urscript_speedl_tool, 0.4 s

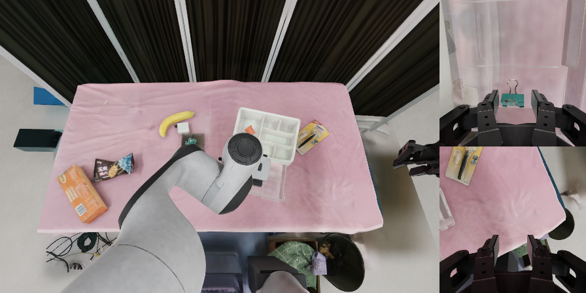R 483 490 134, 0 100 0, 88 1 -47, 35. L 49 687 171, 0 99 11, -23 10 -97, 41. Camera 839, 0 93 36, 100 0 0

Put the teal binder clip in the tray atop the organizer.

speedl(in_tool([0.000, 0.000, 0.000, 0.00, 0.00, 0.00]), a=5) # right
rq_move(149) # right
speedl(in_tool([0.001, -0.001, 0.000, 0.00, 0.00, 0.00]), a=5) # left
rq_move(254) # left
